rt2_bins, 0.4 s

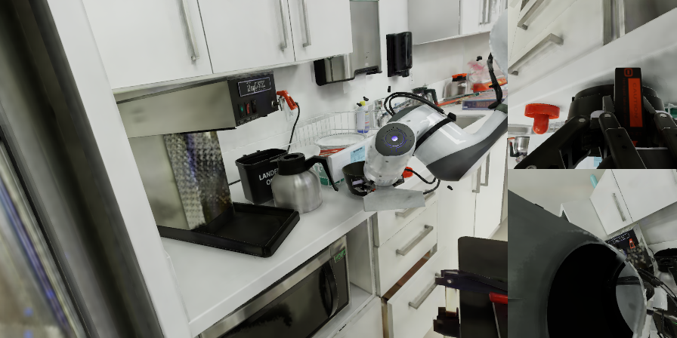R 380 -472 49, 27 -71 -65, 93 37 -1, 25. Camera 222 349 418, 56 -78 -29, -83 -53 -18

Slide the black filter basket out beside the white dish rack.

0 128 128 125 128 128 129 255
